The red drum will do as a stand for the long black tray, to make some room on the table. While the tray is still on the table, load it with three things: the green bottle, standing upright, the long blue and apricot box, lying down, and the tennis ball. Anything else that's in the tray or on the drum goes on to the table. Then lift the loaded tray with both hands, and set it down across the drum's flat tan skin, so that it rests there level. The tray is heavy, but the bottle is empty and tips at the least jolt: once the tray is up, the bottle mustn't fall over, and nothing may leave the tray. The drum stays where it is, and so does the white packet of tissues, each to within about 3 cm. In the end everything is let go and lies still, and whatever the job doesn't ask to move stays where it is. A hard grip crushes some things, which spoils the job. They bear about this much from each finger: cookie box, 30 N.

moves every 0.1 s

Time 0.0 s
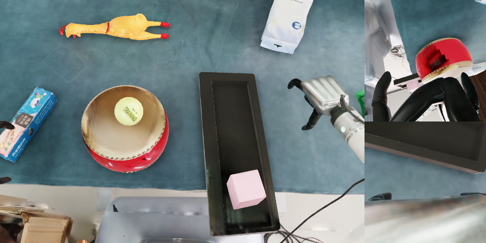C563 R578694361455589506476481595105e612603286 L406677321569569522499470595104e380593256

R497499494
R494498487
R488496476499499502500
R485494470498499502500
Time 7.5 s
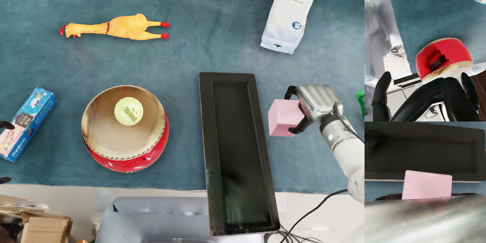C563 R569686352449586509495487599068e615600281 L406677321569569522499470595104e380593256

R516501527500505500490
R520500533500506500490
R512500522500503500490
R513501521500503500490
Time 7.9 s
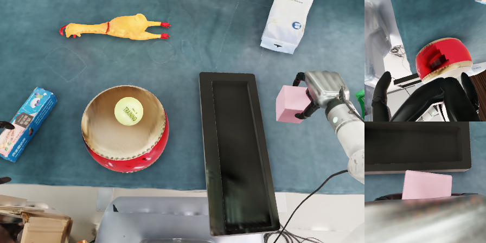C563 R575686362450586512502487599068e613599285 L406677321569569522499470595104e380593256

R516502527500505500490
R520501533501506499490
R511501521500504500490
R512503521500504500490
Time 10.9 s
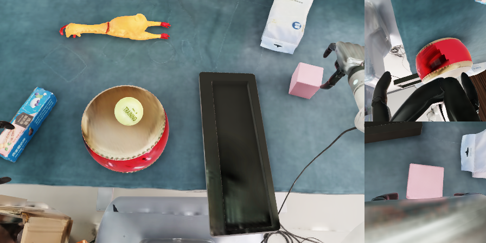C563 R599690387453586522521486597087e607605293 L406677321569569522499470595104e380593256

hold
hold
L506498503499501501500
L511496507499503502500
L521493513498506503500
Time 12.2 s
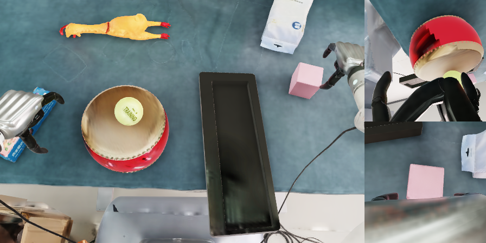C563 R599691387453586522520486597087e607605293 L430670335562579501523481596104e384580271

L530491517496507504500
L530491518496507504500
L530491517497507504500
L530492517497508504500
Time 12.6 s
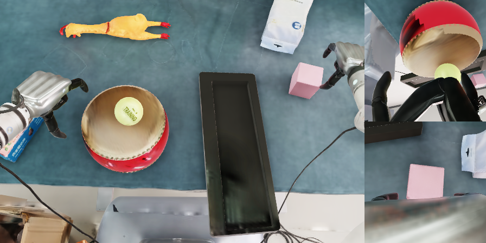C563 R599691387453586522520486597087e607605293 L443667343555583490534488593104e390573280

L532493517496508505500
L530493517497507505500
L518495509498504502500
L514499507498503502500
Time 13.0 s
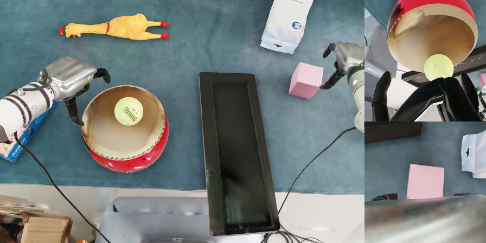C563 R599691387453586522520486597088e607605293 L453665348550585483543494590104e397568288

L515500508498503502500
L518499508498504502500
L513500506498503502500
L511499505499503502500
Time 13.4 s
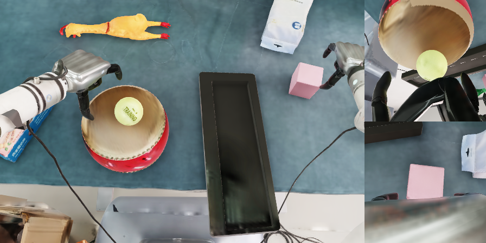C563 R599691387453586522520486597088e607605293 L459664351546586478547497588104e401567292

L508500503
L507500502499502501500
L505501502
L505500503499501501500
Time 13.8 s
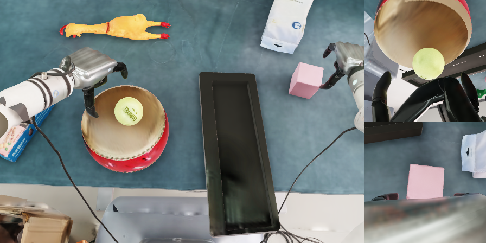C563 R599691387453586522520486597088e607605293 L462664352544586477549498587104e404566293

L506500503
L506500503499502501500
L503501501
hold
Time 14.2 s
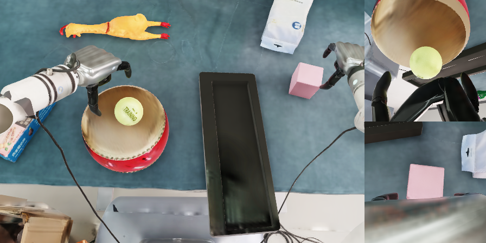C563 R599691387453586522520486597088e607605293 L463664353543587475550500586104e405566295

hold
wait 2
L503505499
L505509497
L508517494500499500493
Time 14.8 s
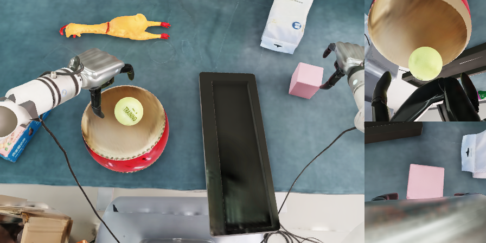C563 R599691387453586522520486597088e607605293 L464666352543587475551500586104e406567296

L511523493500499500493
L511523492499500500487
L509519494500500500490
L505512497
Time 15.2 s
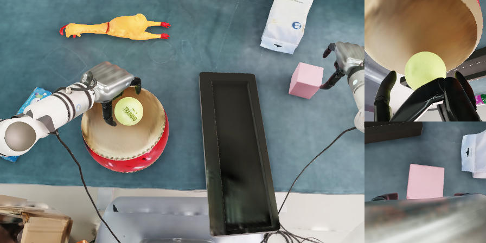C563 R599691387453586522520486597088e607605293 L469674349543587475551499586089e408575302

L503509497
L500504500500499500493
L499502500499500500493
L498501501500500500487
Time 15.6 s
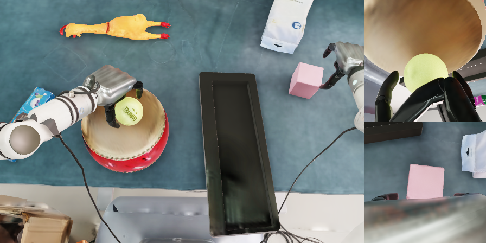C563 R599691387453586522520486597088e607605293 L470676349543586475550500586079e409577303

L498500500500500500487
L499500500500500500487
L499500500500500500487
L500500500500500500487
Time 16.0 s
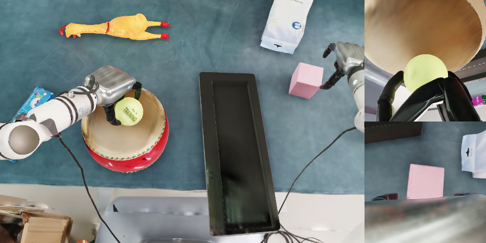C563 R599691387453586522520486597088e607605293 L470676349543586475551500586066e409577303

L500500500500500500493
L500500500500500500493
L500494500500500500493
L500488500
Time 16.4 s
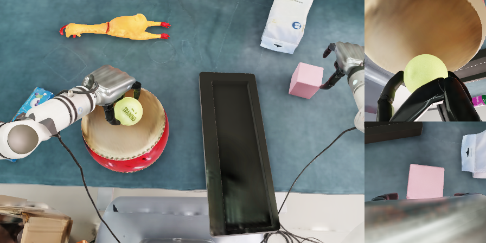C563 R599691387453586522520486597088e607605293 L469675349543586475550500586065e409575302

L500479501
L500474500
L500482501
L501494500
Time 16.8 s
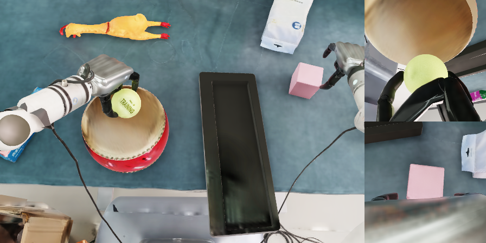C563 R599691387453586522520486597088e607605293 L469667349543587475550499586065e409568299

hold
hold
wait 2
L507500500
L515500501
